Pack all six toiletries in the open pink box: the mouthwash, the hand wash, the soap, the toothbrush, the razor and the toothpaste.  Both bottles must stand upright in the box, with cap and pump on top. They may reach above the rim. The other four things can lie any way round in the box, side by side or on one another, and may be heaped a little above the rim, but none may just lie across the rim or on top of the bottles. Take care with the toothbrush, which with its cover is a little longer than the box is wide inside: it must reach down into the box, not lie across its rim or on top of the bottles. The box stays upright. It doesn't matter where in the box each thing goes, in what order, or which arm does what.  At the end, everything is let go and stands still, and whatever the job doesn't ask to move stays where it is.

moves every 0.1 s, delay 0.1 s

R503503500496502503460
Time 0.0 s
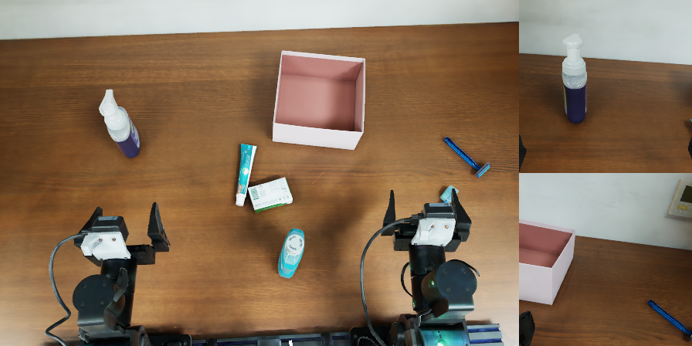C568 R572684314508510599597478494099 L441685308497513599599491505098

R505507500493503505460
R512513501484509513460
R519512502479515520474
R527512502474524526485
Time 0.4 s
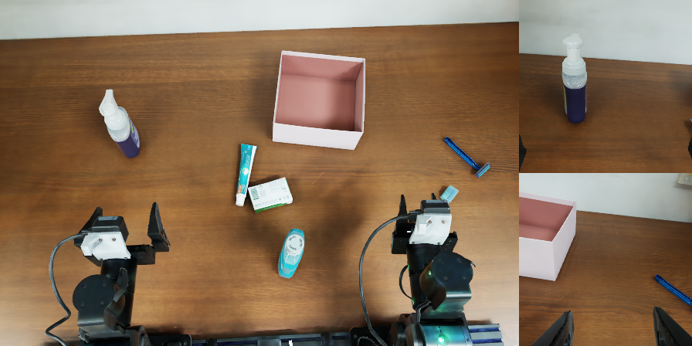C568 R573692314510528596598483495043 L441685308497513599599491505098

R531514503472530530500
R531517505471536530500
R531519507472539528500
R526518508476539523500
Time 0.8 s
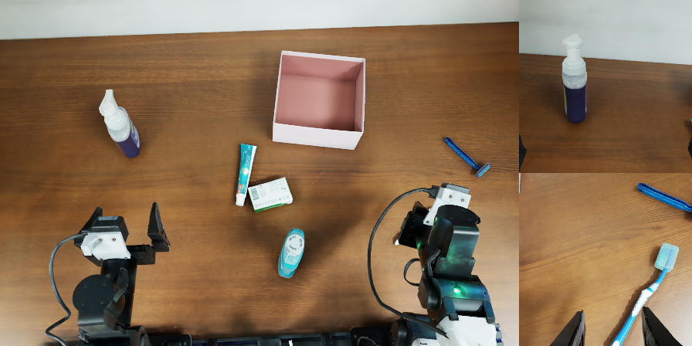C568 R581704312521570568595502469034 L441685308497513599599491505098

R523517508478538518500
R517514509483533512500
R514509512488528508500
R511503511493521504500
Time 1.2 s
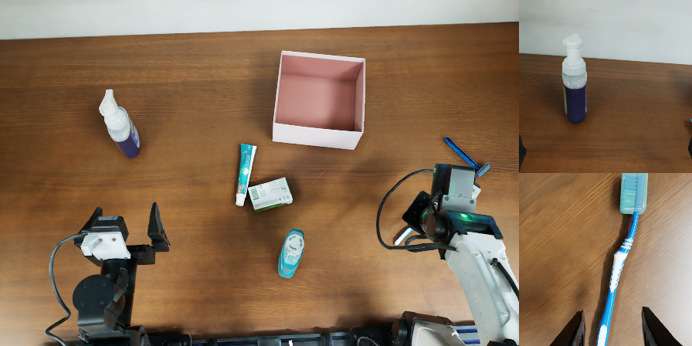C568 R585715311523592531578502438034 L441685308497513599599491505098

R509499510497515501500
R508494511501510499500
R508492510502506498500
R507491510503504498500
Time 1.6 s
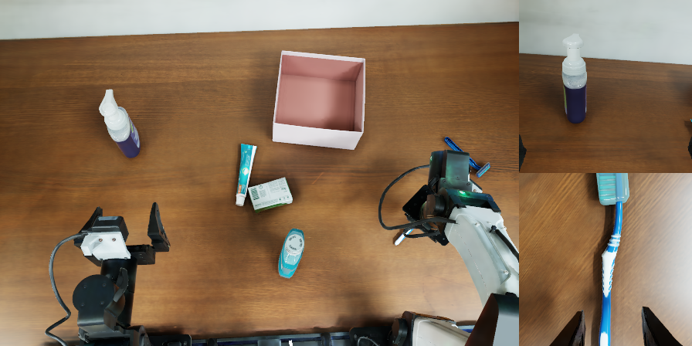C568 R586717311523595520569499428034 L441685308497513599599491505098

R507491510503503498500
R507491510503502498500
R506491510503502498500
R505493507502502498500
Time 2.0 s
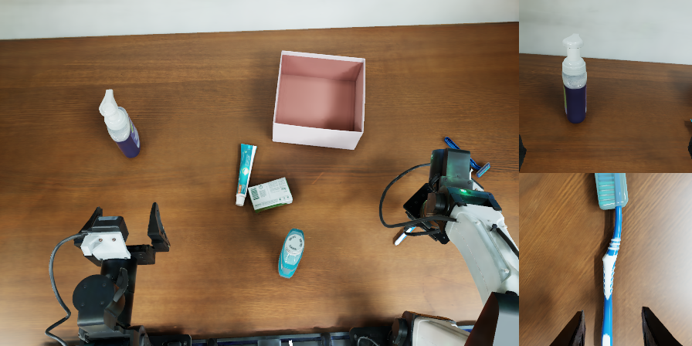C568 R587716312523595521568500426034 L441685308497513599599491505098

R504497504
R502499502
hold
hold
